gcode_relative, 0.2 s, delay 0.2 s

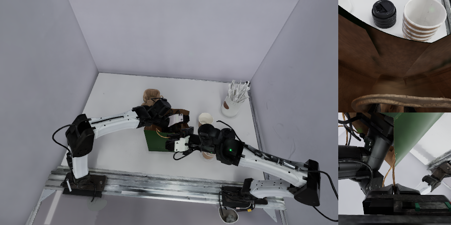R 154 -9 314, 31 88 -36, -74 -2 -67, 3. L 261 -51 176, 6 -73 -68, -100 -8 0, 26. Camera -163 -13 986, 54 2 -84, 8 -100 3

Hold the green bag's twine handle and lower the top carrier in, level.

T1 G91 G1 X0.0 Y0.0 Z0.0 A0.0 B0.0 C-0.2 S0.0
T2 G91 G1 X0.1 Y-1.4 Z-0.8 A-0.2 B-0.1 C0.0 S24.5
